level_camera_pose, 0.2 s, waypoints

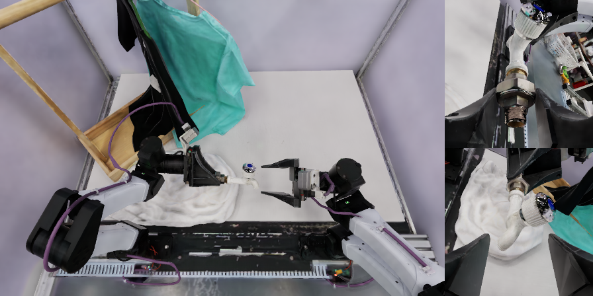R 100 646 260, -100 -2 4, 4 -45 89, 67. L -40 671 278, 100 4 -5, -1 -76 -65, 40. Camera 856, -3 87 49, 100 3 0
R525662315400498504504455589067 L490668319600504495499424435040

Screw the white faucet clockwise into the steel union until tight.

R525664317400500506503413550068 L490663320600501493500401488000
